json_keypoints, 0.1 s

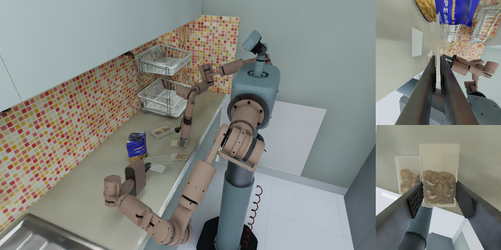R 380 -18 65, 18 7 -98, 37 -93 0, 49. L 431 295 129, 11 -94 -33, 15 -31 94, 5. Camera -70 995 951, 31 -76 -56, -93 -38 0
{"right": {"points": [358.6, -26.5, 183.0, 367.6, 14.5, 65.3, 392.9, -50.0, 65.2]}, "left": {"points": [417.5, 408.0, 168.5, 433.0, 291.5, 140.9, 429.2, 299.1, 117.7]}}

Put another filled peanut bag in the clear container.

{"right": {"points": [362.8, -25.2, 184.8, 373.0, 13.3, 67.2, 396.1, -45.9, 67.0]}, "left": {"points": [417.7, 407.9, 168.7, 432.7, 292.2, 138.9, 429.6, 298.4, 120.1]}}
